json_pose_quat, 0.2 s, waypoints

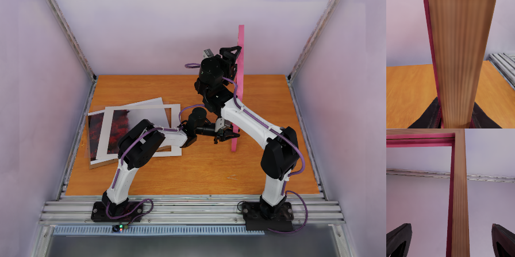R 448 -153 420, 74 -68 2, 3 6 100, 73. L 286 -182 166, -11 -99 -8, -99 11 -1, 20. Camera -163 4 967, 51 -1 -86, 0 -100 1
{"right": {"position": [0.448, -0.153, 0.420], "rotation": [0.662, 0.632, 0.303, 0.265], "gripper": 0.073}, "left": {"position": [0.286, -0.182, 0.166], "rotation": [0.502, 0.490, -0.548, 0.454], "gripper": 0.020}}

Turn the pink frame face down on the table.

{"right": {"position": [0.444, -0.157, 0.429], "rotation": [0.657, 0.636, 0.290, 0.283], "gripper": 0.072}, "left": {"rotation": [0.507, 0.489, -0.549, 0.450], "gripper": 0.015}}
